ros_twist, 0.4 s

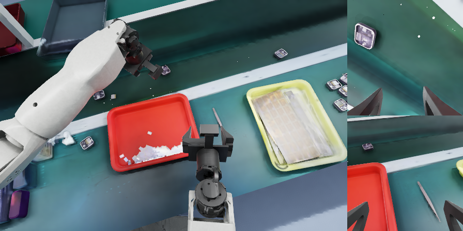R 443 -240 129, 92 2 -38, 3 -100 2, 89. L 690 1 108, 27 4 -96, -81 56 -20, 47. Camera 227 -199 677, 43 10 -90, 7 -99 -7

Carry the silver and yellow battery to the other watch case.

right_twist: {linear: {x: 0.000, y: 0.000, z: 0.000}, angular: {x: 0.00, y: 0.00, z: 0.00}}
right_gripper: {position: 0.089}
left_twist: {linear: {x: -0.024, y: 0.172, z: -0.024}, angular: {x: 0.04, y: -0.05, z: 0.33}}
left_gripper: {position: 0.047}
